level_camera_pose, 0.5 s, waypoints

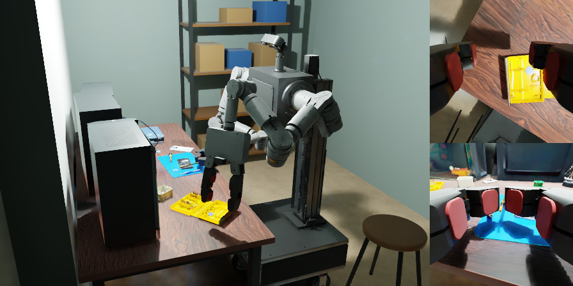R -95 801 1906, -84 16 -53, -53 0 85, 2. L 19 739 1345, -12 97 -20, -76 4 64, 106. Camera 852, 0 34 94, 100 0 0
R476700727416516447447500585002 L505685586488597480424504564106

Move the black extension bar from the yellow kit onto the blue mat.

R476702726416516448447501585000 L505685586488597479423504564106
